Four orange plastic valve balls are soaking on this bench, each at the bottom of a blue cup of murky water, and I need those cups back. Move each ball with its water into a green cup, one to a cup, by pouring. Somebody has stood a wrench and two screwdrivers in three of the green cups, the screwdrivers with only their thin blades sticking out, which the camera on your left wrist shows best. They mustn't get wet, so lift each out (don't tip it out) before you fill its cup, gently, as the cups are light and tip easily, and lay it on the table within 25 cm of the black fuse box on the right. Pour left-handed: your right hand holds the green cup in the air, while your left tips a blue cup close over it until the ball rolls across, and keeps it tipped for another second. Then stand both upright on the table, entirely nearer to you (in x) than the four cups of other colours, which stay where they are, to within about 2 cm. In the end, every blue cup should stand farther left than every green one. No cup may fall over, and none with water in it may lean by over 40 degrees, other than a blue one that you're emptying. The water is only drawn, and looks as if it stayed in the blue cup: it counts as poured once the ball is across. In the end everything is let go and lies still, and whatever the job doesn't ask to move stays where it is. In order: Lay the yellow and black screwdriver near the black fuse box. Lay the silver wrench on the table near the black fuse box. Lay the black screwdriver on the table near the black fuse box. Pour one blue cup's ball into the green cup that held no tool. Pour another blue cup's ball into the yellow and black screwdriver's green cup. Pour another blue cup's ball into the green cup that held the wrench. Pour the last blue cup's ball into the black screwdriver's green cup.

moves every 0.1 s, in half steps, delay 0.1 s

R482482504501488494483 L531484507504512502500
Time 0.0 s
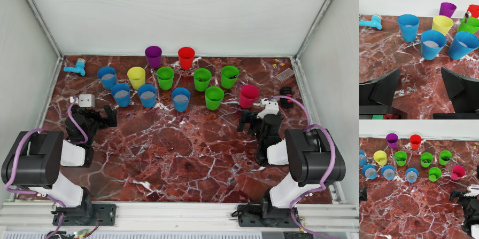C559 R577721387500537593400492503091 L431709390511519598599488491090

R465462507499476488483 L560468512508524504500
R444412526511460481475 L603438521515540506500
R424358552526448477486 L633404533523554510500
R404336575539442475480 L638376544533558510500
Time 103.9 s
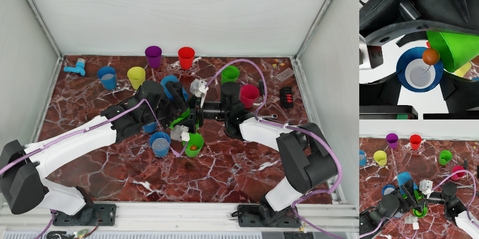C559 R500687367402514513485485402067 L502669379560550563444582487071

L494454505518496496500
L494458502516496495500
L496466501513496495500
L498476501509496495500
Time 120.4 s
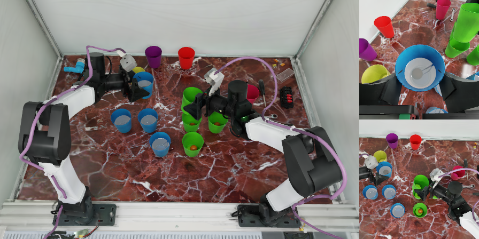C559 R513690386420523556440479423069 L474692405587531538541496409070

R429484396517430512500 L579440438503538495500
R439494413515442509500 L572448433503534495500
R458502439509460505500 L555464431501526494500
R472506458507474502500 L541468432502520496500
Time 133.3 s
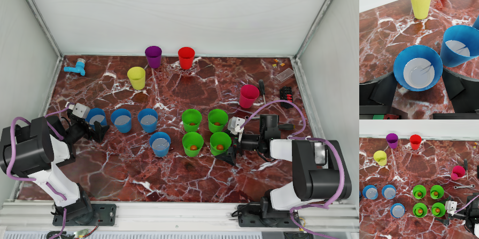C559 R540719356409534524474499404090 L425720384548527583586500450090

R516494495504508499500 L490496485500494500500
R535488490510516500500 L481492469501490502500
R556476484519526498500 L472480451505482503500
R570466483528534496500 L460468445509478505500
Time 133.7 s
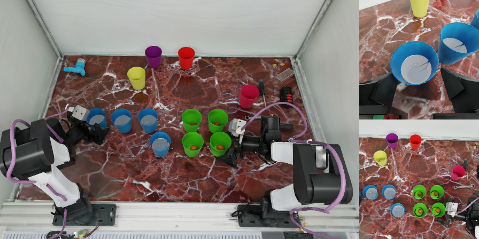C559 R541718354410534528471500404090 L425720380547527584587500451090

R566454477529530495500 L464460441508480504500
R557452468525524496500 L471458444504482502500
R547446479522516496500 L477444457506490505500
R540448486516510495500 L483438468508494507500
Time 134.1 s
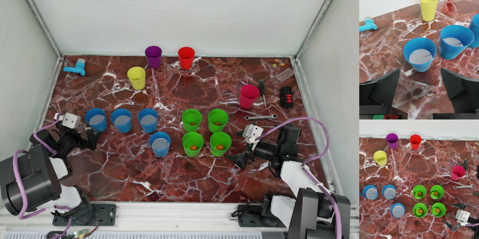C559 R550710352416529546457516411090 L420712373537522590592506461090

R524470492506504498500 L488468479
R514480499 L496498488493500498500
R507486502 L498516497491500495500
R506490505 L496514501492500496500
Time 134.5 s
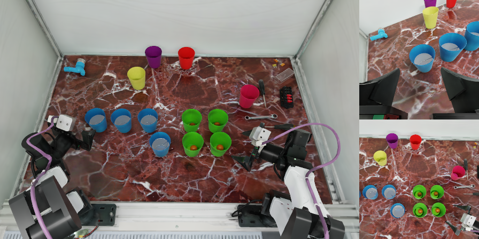C559 R554705350418527551454521414090 L418703369534518592592512463090

R509488508505502496500 L492504503
R510486510506502495500 L491502505
R510486510505502496500 L491500505
R507490509505502496500 L492496506
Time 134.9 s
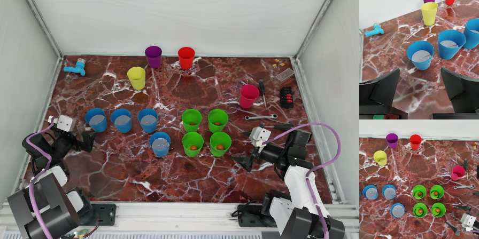C559 R554705350418527550454521414090 L418706368535520592592509463090

R504496505 L493490508
L495490506
L498494504
hold
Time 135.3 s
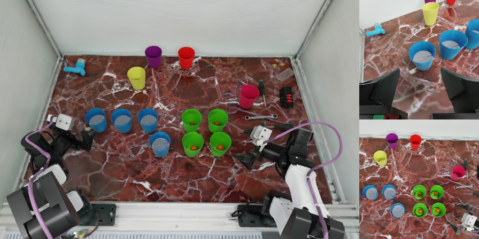C559 R555704351418527551454523414090 L417705369535520592592510463090

hold
hold
hold
hold
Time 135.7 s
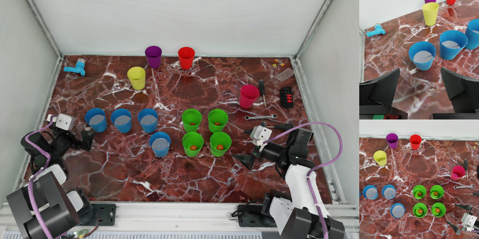C559 R555704351418527551454523414090 L417705369535520592592510463090

hold
hold
hold
hold
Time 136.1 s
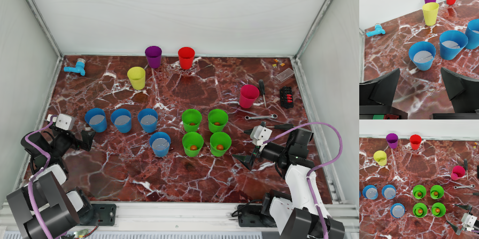C559 R555704351418527551454523414090 L417705369535520592592510463090

hold
hold
hold
hold
